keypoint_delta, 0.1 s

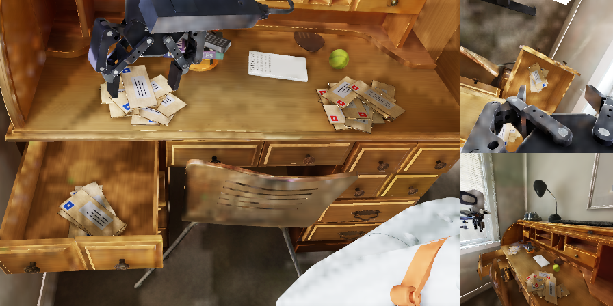R -79 379 422, -17 98 -12, -83 -21 -52, 88. Camera 713, 9 76 64, 99 -11 0

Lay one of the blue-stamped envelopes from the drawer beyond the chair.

R481524508499500507502503501
